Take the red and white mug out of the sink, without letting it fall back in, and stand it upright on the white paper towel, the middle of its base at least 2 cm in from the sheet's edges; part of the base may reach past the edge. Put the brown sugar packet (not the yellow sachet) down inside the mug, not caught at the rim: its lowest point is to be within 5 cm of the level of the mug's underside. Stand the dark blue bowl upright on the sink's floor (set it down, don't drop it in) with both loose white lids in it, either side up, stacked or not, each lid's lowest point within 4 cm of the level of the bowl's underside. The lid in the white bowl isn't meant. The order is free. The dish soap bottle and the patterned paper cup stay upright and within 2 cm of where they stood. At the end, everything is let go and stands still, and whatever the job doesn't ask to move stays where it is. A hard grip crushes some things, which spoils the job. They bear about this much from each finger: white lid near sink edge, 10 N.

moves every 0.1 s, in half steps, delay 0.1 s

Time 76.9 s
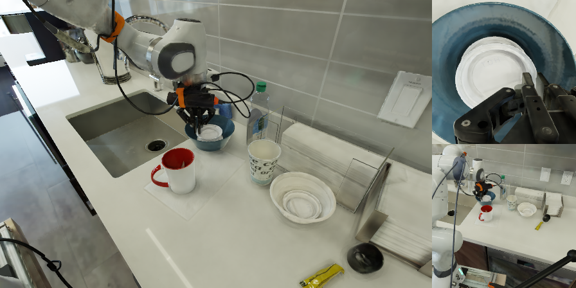C538 R481615408498600501401498511011e415494327

R498502495497500501513
R498502495497500501510
R498500495
R497500497
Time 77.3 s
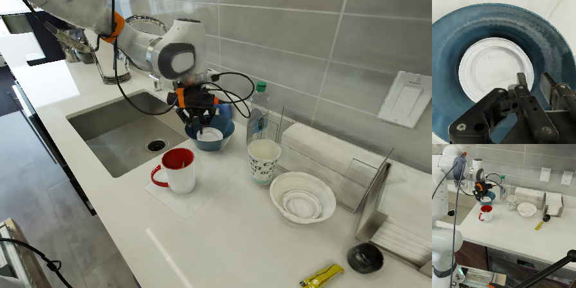C538 R481615408498600500401498511024e415494327

hold
hold
hold
hold
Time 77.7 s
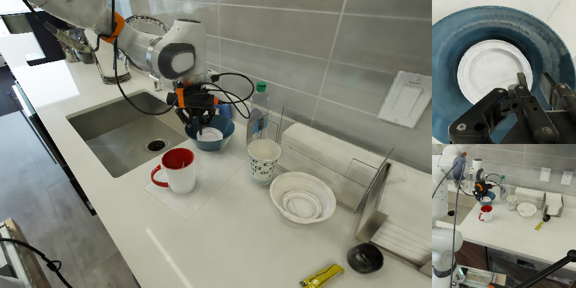C538 R481615407497600499401497511024e414493326

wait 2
R502478501
R502456501
R495418502501500498500
R488388504500500494500
R465374509499500485508
R443374512498502474508
